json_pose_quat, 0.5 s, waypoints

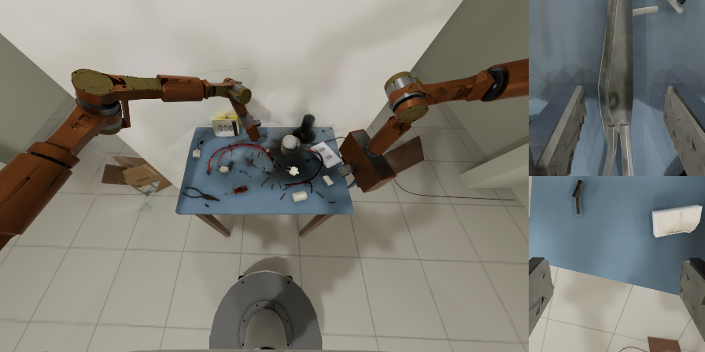R 560 -274 134, 1 -1 -100, 97 26 1, 49. L 844 58 19, 9 -22 -97, -91 -42 1, 29. Base. Head 0 62. Camera 299 2 640, 47 1 -88, 0 -100 0
{"right": {"position": [0.560, -0.274, 0.134], "rotation": [0.005, 0.609, 0.793, 0.001], "gripper": 0.049}, "left": {"position": [0.844, 0.058, 0.019], "rotation": [0.069, 0.836, -0.535, 0.099], "gripper": 0.029}, "base": [0.000, 0.000, 0.000], "head": [0.001, 1.083]}

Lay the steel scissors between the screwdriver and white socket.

{"right": {"position": [0.560, -0.273, 0.135]}, "left": {"position": [0.848, 0.059, 0.019], "rotation": [0.068, 0.837, -0.534, 0.102], "gripper": 0.028}, "head": [0.001, 1.082]}
